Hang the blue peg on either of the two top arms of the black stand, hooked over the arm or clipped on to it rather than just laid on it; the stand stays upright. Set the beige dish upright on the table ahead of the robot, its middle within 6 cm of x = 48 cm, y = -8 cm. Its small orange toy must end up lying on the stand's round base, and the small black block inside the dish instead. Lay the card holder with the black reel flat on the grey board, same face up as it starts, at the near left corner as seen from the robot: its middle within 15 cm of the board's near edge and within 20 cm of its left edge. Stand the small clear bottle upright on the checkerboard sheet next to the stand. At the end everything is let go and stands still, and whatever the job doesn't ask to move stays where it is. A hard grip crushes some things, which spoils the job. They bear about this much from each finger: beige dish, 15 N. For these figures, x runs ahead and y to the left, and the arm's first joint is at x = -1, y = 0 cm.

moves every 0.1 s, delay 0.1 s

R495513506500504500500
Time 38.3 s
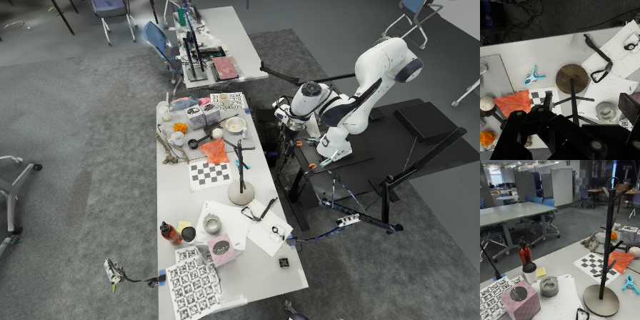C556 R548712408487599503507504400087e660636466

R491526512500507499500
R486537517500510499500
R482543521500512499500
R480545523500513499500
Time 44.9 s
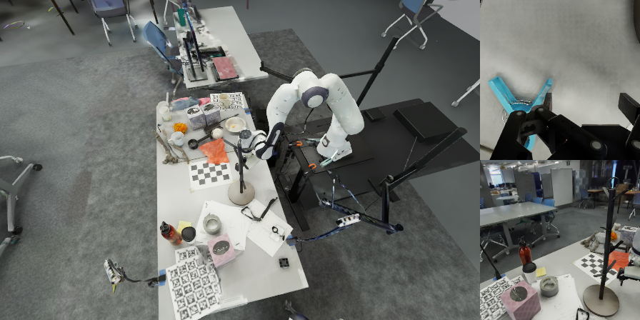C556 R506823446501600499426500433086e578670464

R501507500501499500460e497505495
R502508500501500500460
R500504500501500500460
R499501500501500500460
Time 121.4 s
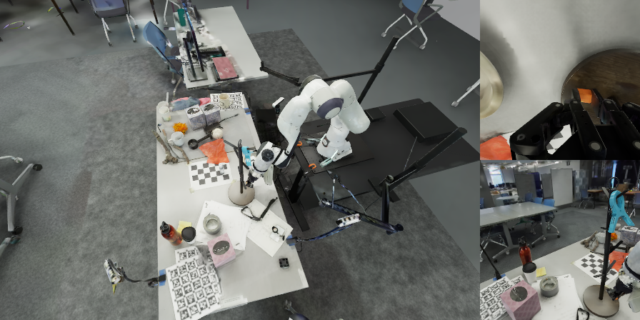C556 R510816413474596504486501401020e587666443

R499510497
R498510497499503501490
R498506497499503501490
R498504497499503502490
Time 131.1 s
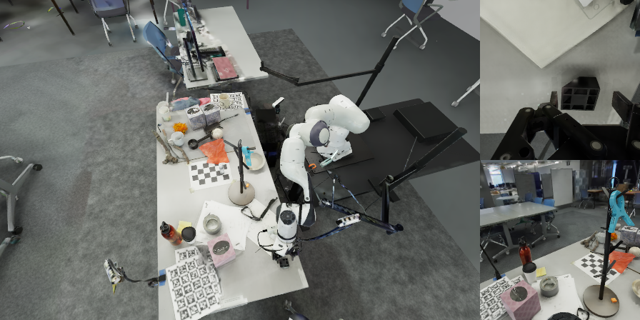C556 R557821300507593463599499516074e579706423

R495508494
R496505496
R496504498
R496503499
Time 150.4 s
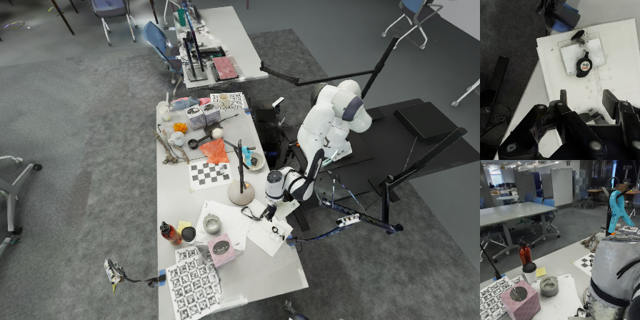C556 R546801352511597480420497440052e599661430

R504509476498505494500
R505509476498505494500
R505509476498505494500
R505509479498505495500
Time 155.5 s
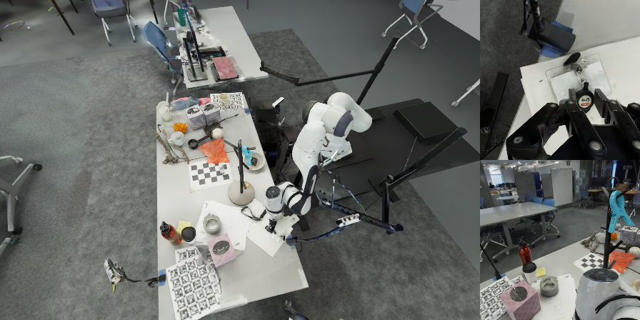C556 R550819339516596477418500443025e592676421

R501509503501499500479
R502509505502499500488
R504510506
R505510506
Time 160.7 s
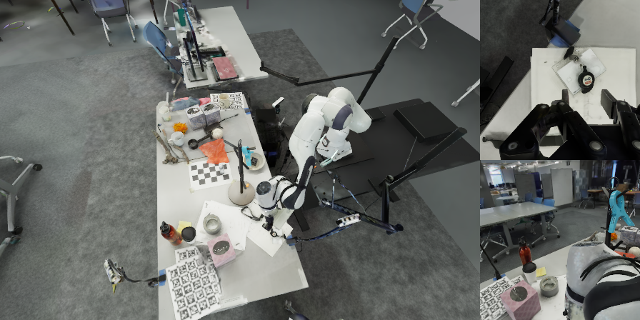C556 R545805341524595481437500422050e591672426

R500499491502484501500
R499501493502486502500
R499500494502487502500
R499500496503488502500
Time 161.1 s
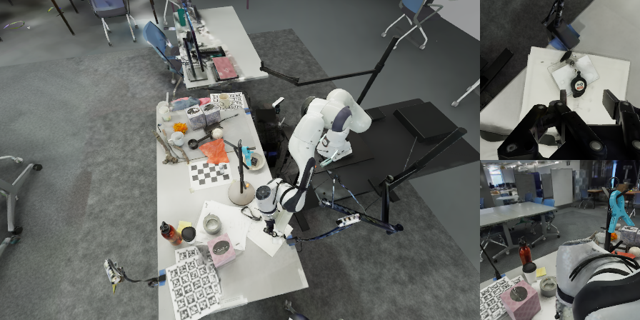C556 R545803337525595483447499415052e591674425

R499500499503491501500
R500500501503493501500
R500501503503494501500
R500501505503495500500
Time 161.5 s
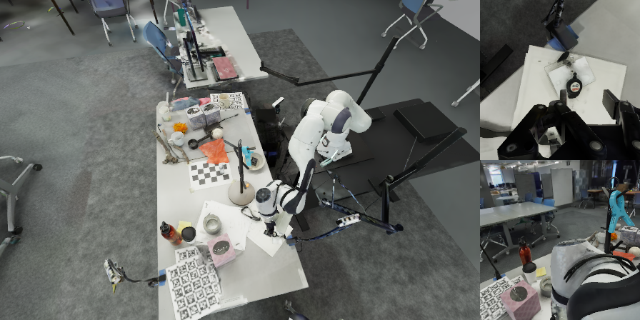C556 R545803335525596484452498412052e591675424

R501501505503495500500
R501501505503495500500
R500501504502496501500
R499501503
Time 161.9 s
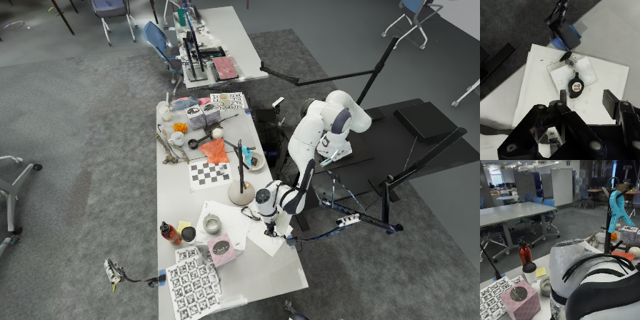C556 R545803336526596486454500411052e591676424

R499501502
hold
hold
hold
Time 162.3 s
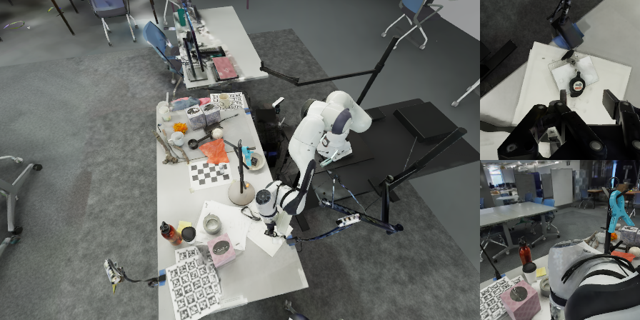C556 R545803336525596488456500410052e591676423

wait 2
R503512499
R506524497
R506523497
R505528495499499500500
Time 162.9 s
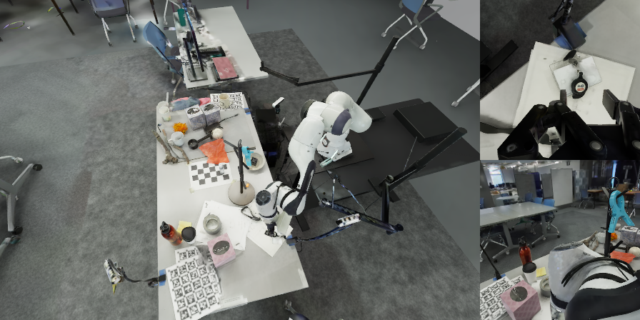C556 R546806337526596489456501410052e591677423

R503527493
R500523493
R500521493
R499518493
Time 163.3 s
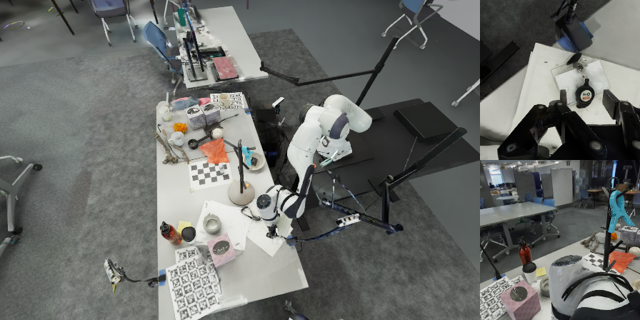C556 R548813336527596490457502410052e589681421

R499515493
R499513494
R499512494
R499511495
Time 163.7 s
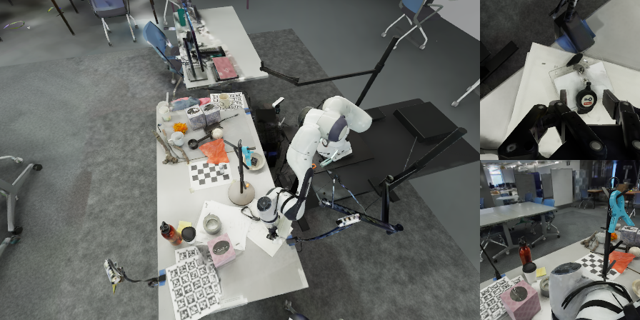C556 R549817336527596490458502409052e589684419

R498509495
R498509495
R498509495
R498507495
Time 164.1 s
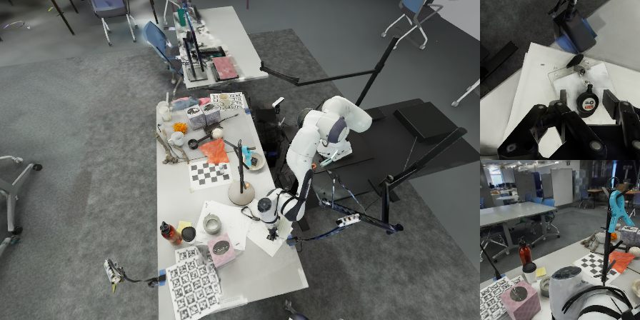C556 R550820335527596490458502409052e589685419

R498505496
R497503496
R497502496
R497502496499501502460
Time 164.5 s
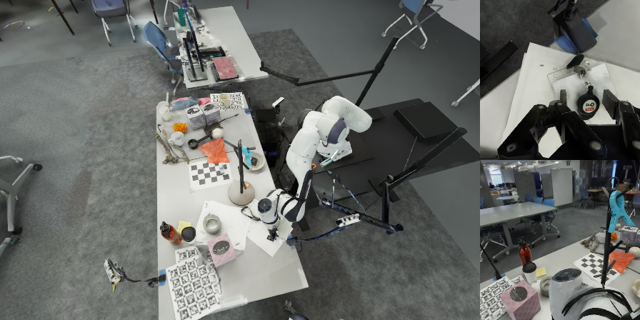C556 R550821335527596490458502409052e588686418

R497502496499501502460
R498502497499501502460
R499502498499501501460
R500501500500501501469
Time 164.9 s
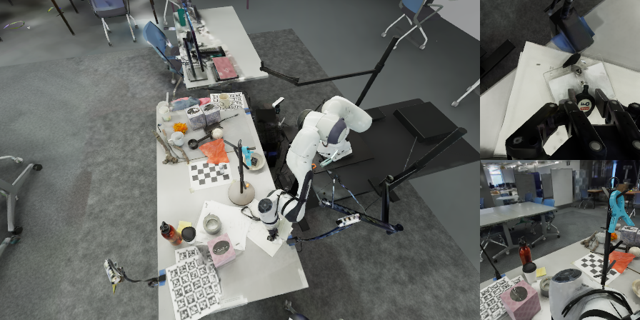C556 R549821334526596488457501410031e589686418

R500501501500501500469
R500501501500501500469
hold
hold
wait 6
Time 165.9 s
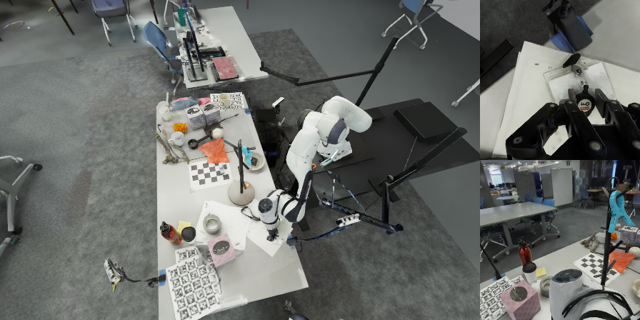C556 R549821334525596488457500410031e589686418

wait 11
R501496501
R501493501
R501489501
R502486501
R502486501
R502487500
R502487499
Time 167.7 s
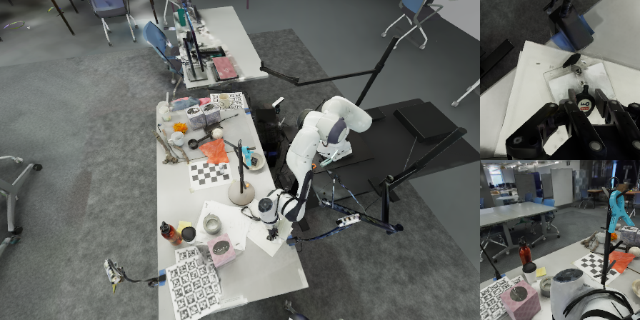C556 R549821335525596488456500410031e589686418

R501487498
R501487498
R501487498
R502488498
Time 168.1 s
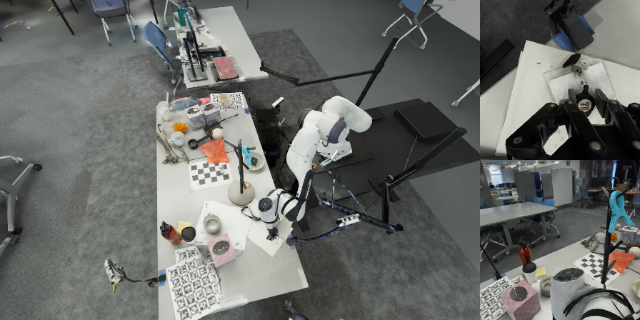C556 R549820335525596488456500410031e589685419

R503491499
R503495500
R503499500
R502501500
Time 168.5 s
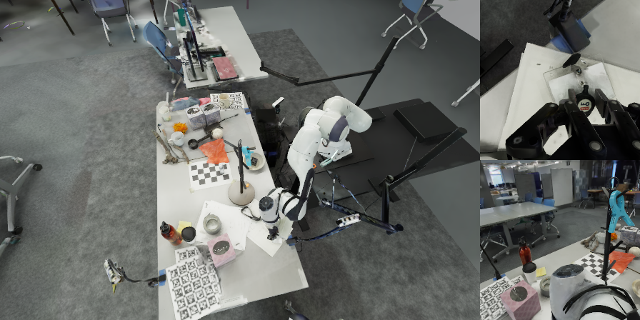C556 R549817334525596488457500410031e589683419

R501502500
R500502499
R499502499
R499501499
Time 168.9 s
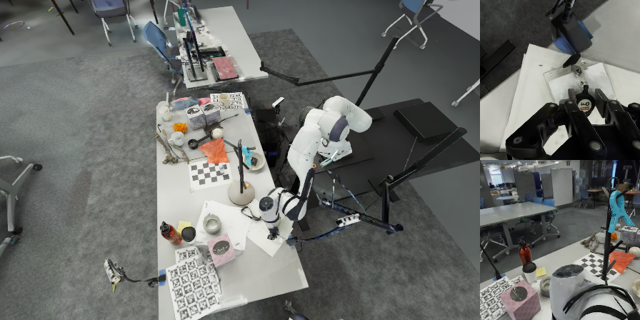C556 R550818335525596488457501410031e589683419

R499501498
R499501498
R500501498
R500502498
R499502498
R499502498
R499502498
R499501498
R499501498
R499501498
R499500498
R498487508500502500490
R497473517500505501490
R496472533501509501490
R498475547502511502490
R501481557502513502490
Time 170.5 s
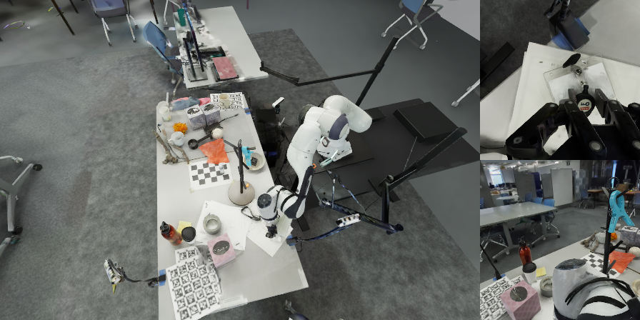C556 R547814337525596487452500412031e589681421

R504487548502510503490
R505490550502510503490
R505491551502511504490
R503490556502513504490
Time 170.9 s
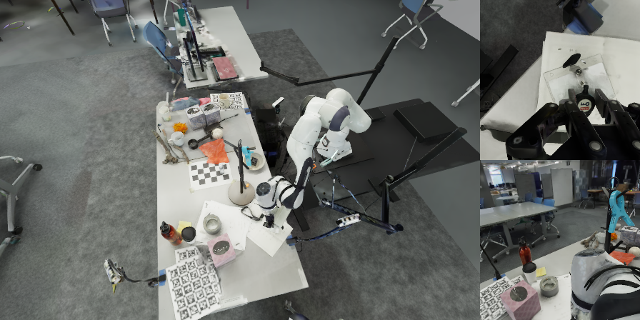C556 R546812349524596485443501418031e590673427

R503490547502510504490
R502489549503510504490
R502488551503511504490
R502488555503513504490
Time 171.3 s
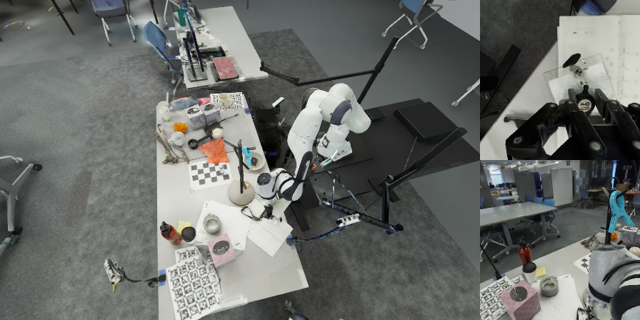C556 R545812360522596484434502424031e591668432

R503489546502510504490
R502488548502510504490
R502488550502511504490
R501488555502513504490
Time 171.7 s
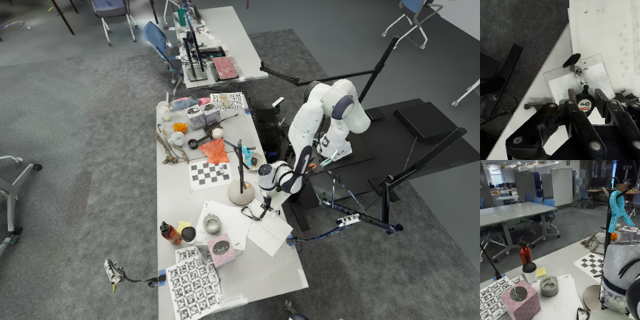C556 R545811372519597483427503432031e593663436

R502489545502510504490
R501488547502510504490
R501488549502511504490
R500488554502513504490
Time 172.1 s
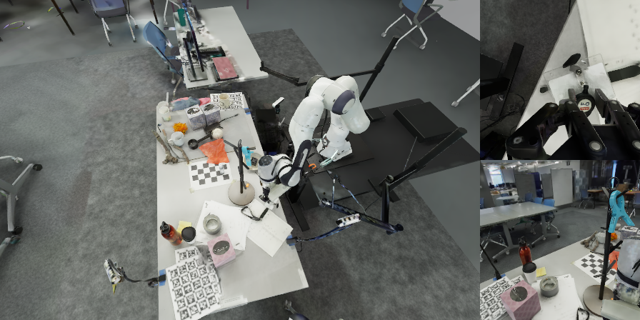C556 R544810383516597483420503440031e594659440

R501489545502510504490
R500489547502510504490
R499489548502511504490
R498489553502513504490
